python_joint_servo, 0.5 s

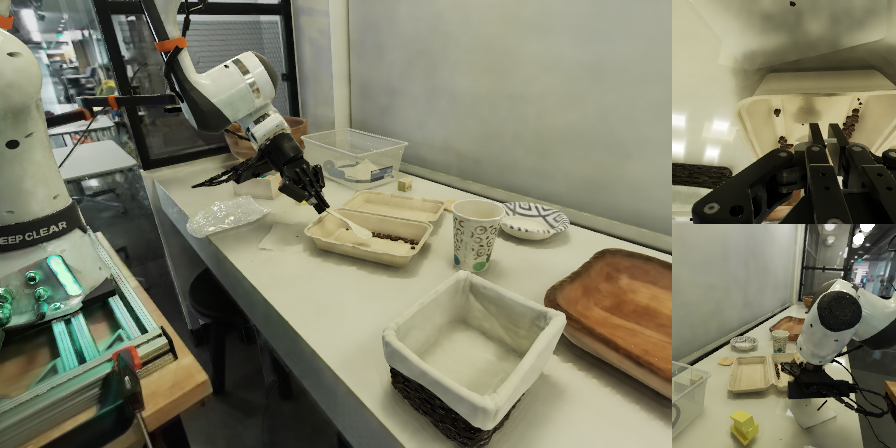R joints 13 17 -17 -143 -81 146 146, 460 -122 78, 18 -62 -77, 96 28 0, 11. Camera 20 -680 385, 58 68 -44, 74 -67 -5
arm.servo_j([0.231, 0.289, -0.295, -2.496, -1.415, 2.551, 2.541])
arm.gripper.move(0.011)

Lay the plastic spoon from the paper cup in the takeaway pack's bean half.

arm.servo_j([0.231, 0.313, -0.287, -2.490, -1.429, 2.578, 2.561])
arm.gripper.move(0.032)
